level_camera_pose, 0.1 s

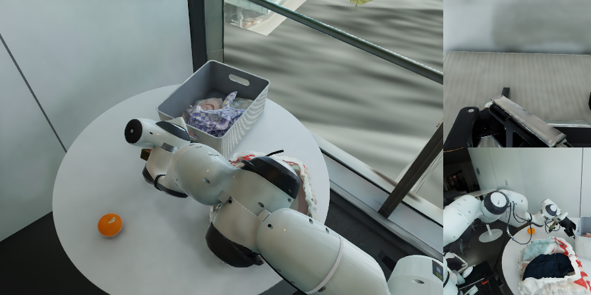R -128 902 811, 35 75 56, -85 0 53, 88. Camera 969, 0 76 65, 100 0 0
R468725453535575556415500553088

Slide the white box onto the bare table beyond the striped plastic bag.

R469725453535575557415500552087
